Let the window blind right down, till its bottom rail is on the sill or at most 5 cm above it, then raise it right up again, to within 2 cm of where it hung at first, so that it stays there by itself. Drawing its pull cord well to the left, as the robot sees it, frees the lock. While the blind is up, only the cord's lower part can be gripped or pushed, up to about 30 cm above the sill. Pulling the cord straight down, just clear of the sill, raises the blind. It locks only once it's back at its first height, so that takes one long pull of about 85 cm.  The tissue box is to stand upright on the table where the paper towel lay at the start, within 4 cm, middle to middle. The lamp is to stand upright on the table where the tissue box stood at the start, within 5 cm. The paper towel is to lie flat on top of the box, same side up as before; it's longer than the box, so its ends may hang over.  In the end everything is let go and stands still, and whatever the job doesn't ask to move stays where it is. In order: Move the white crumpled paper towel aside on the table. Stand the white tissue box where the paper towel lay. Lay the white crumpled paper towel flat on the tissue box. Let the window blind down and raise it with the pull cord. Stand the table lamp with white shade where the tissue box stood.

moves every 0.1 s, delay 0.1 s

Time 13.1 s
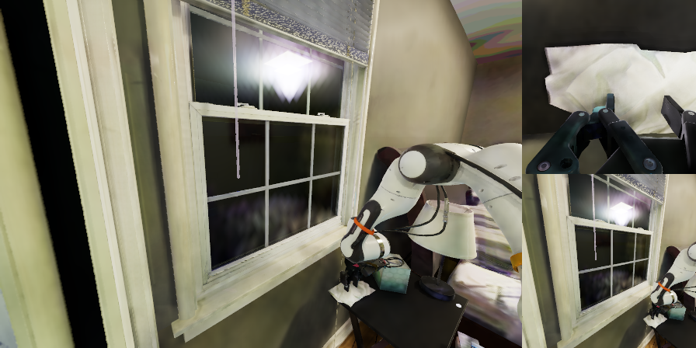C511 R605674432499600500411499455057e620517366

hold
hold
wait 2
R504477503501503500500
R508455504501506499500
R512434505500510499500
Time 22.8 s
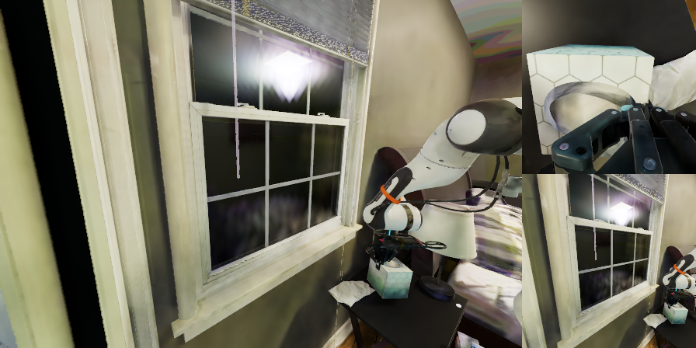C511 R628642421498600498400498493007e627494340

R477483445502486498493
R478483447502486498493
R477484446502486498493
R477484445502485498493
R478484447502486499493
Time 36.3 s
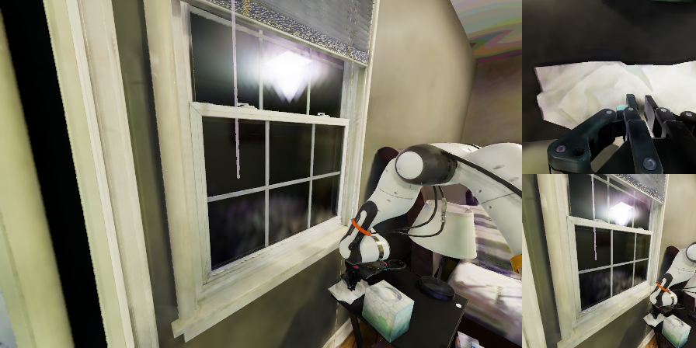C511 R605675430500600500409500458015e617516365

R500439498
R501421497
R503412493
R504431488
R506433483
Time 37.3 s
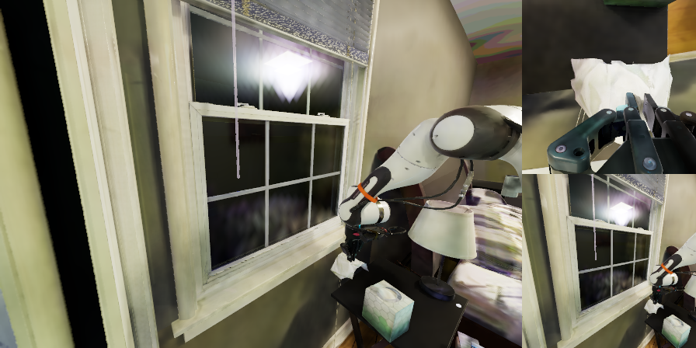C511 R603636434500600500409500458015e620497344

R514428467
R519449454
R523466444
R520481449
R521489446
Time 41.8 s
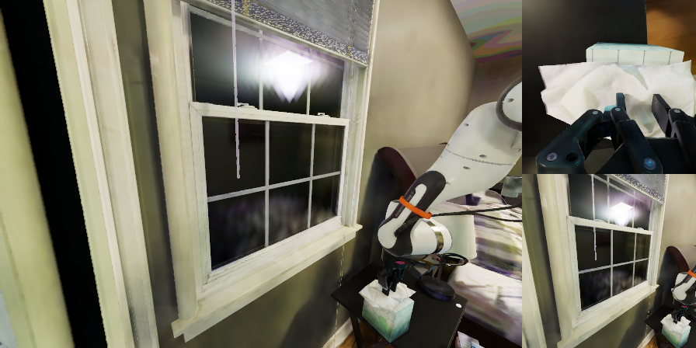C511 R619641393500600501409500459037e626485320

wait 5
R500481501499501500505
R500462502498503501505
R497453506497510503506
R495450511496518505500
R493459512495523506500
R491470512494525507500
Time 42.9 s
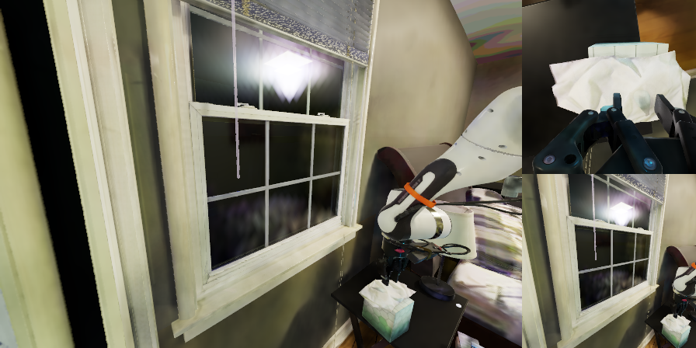C511 R619630394498600497405497468043e627484313

R490479512493526508500
R489484513492527508500
R489485515492528508500
R490486516492528508500
R490487517492527509500
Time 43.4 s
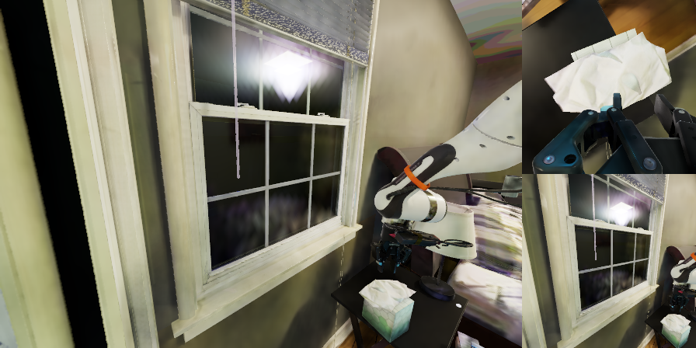C511 R616621398486599492401487504043e629483309

R491488518492527509500
R492489519491527509500
R492490520491527510500
R492491521491527510500
R492492522491527510500
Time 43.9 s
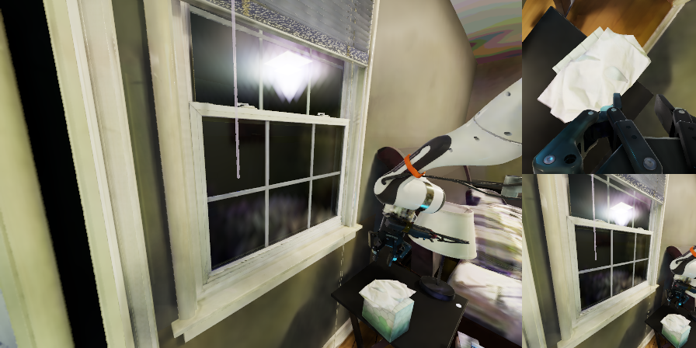C511 R614616401474596491408479533043e629483311

R493492522491527511500
R494492523491527511500
R495493524491526512500
R496493525492526512500
R496493526492526513500
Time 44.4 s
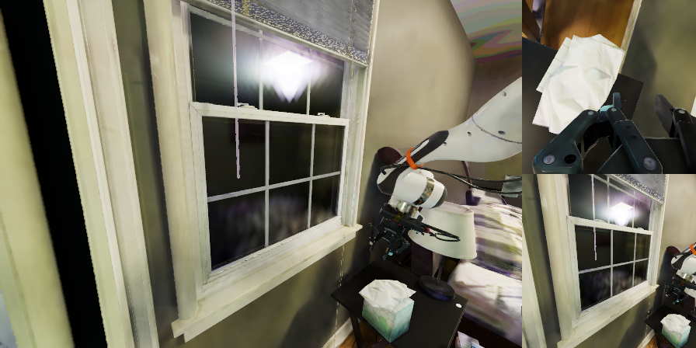C511 R612612407460591494427472562043e630484313

R497494526492526513500
R497494526492526514500
R498494527492525514500
R499495528492525515500
R500495529493525515500
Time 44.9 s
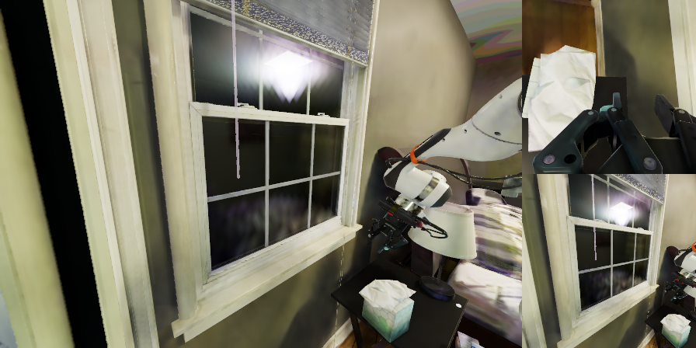C511 R612609415444583503458468585043e631485317

R501496530493525515500
R502497531493525516500
R503497531494525516500
R504497532494524517500
R505497532494524517500
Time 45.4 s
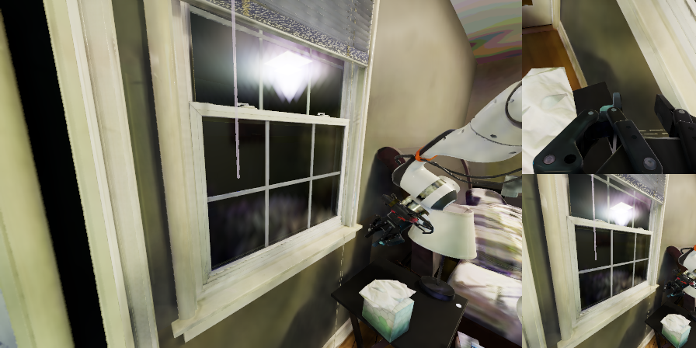C511 R613607422434574516488469594043e632485320

R506497533495524517500
R507498534495524518500
R507499535496523518500
R508499535496523519500
R510500536497523519500
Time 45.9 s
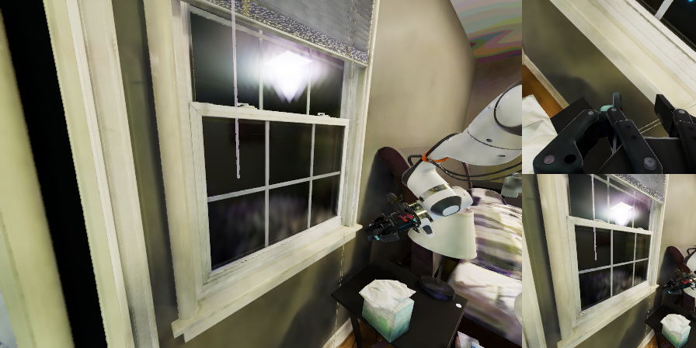C511 R615604431427560534521473594043e632487324

R511501536498523519500
R512502537498523519500
R513502537499522520500
R514503538499522520500
R512504529499516514500
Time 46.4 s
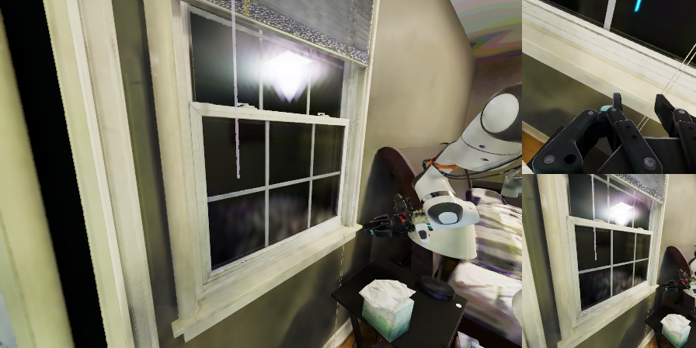C511 R618602442428541556554483583043e633489330

R512506528500514513500
R511504527500514513500
R511504527500514513500
R509506521500510509500
R508506519499509508505
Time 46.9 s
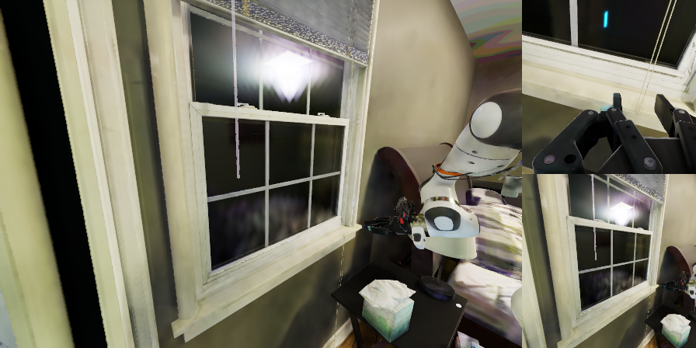C511 R621602449432531566568491573043e634490334

R508506518499509508505
R508505519500509508500
R507506518499509509500
R507507518499509509500
R507507518499509508500
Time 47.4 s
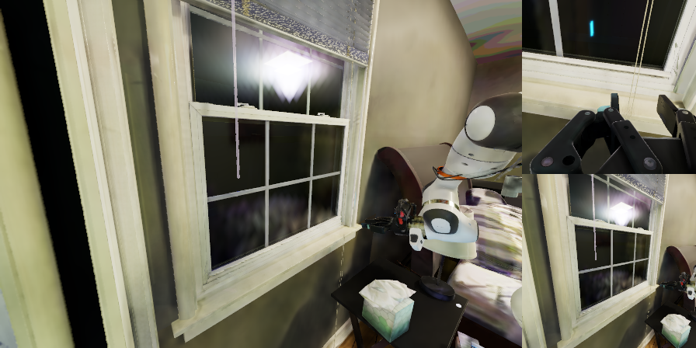C511 R623601452436526572573495568048e634491336

R505507515499507506500
R503507512499505505500
R502507510499503504500
R503507510499503503500
R503508509498503503500
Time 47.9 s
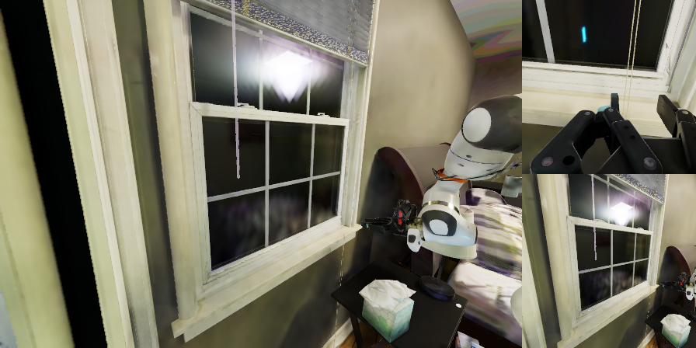C511 R624601454438523575576497564048e634492338

R503508509498503503500
R502508508498502502500
R501506506
R501503504
hold
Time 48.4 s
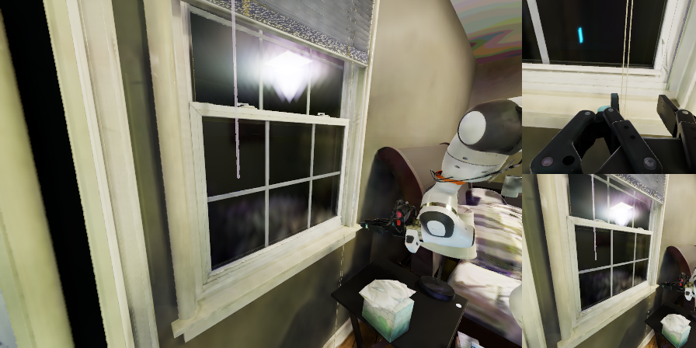C511 R624603456439523576578500563048e634493340

hold
R500498499
R500499498
R500499498
R500499498
R500499498
R500499498
R500499498
R500499498
R490504508
R480509518
R479510519
R474516527501499499492
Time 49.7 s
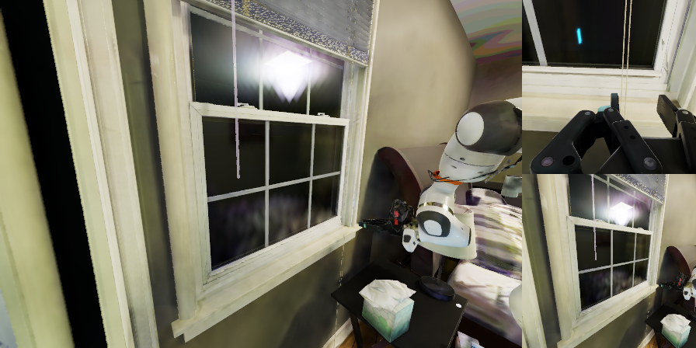C511 R622603458439523576578501562048e633494341

R474521530501499499492
R479522529501500498494
R481522528
R484520526
R486517524
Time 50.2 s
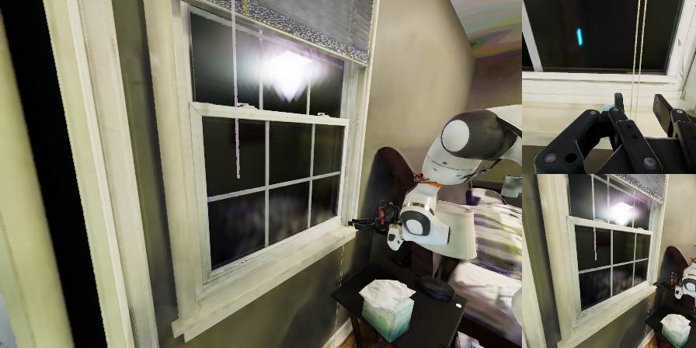C511 R613607466439522576578502562040e630498347

R489515520
R490513518
R492512516
R492511515
R493511514
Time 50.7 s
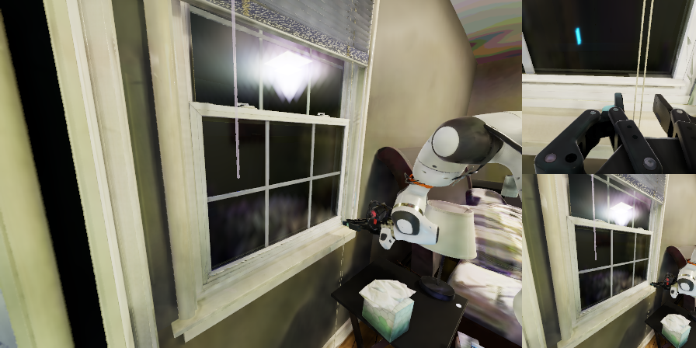C511 R609609471439522576578502562040e629501351

R493511513
R493511513
R494510511
R495510509
R497509507
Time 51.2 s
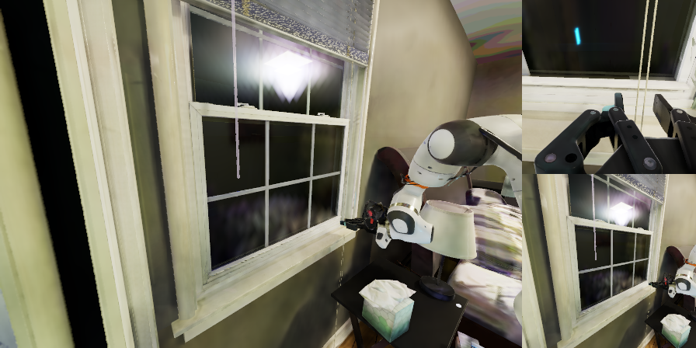C511 R608609473439522576578502562040e628502352

R498509506501499498460
R498508506501499498460
R498508505501499498462
R498508504501499498472
R499506503500500498481
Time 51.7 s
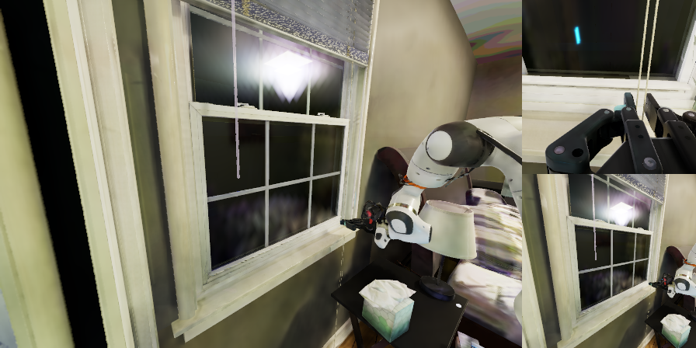C511 R607611475439523576578501563009e628503354

R500503502500500499490
hold
hold
hold
hold
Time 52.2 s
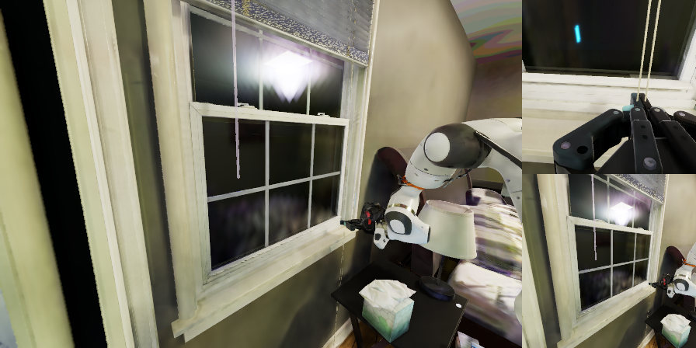C511 R607611475439523576578500563004e628504354

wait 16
R500504499
R501506499
R501509498
R501511498
R500514497
R500516496
R498517494
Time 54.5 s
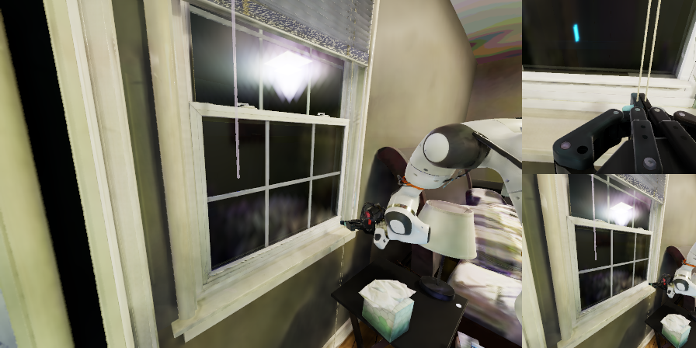C511 R607613475440523576578500562004e628504355

R496517492
R492515489500499501496
R489514486
R482512478499499502496
R476510471498499502496
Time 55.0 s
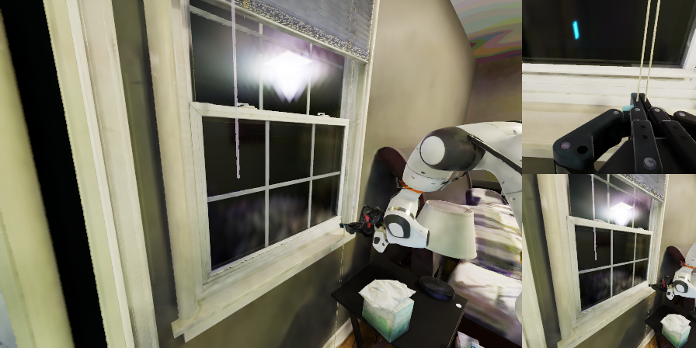C511 R606616474440523576579501562004e627505356

R469506463497499503496
R463502457497499503496
R465497457497499503496
R465493455497499503496
R465491455497499503496
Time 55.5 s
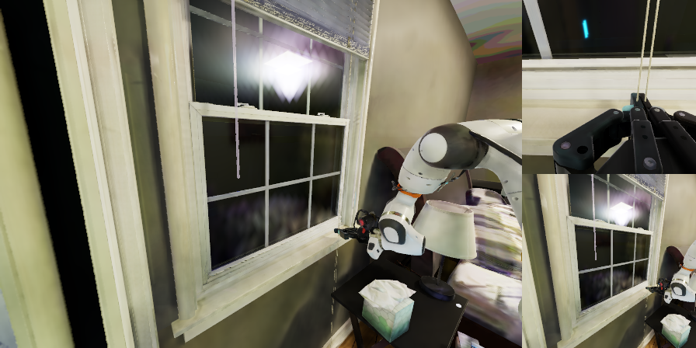C511 R595619466439524575578507562004e624504354

R464490453497499503496
R462489453497499503496
R461488453497499503496
R462487454497499503496
R464486455497499503496
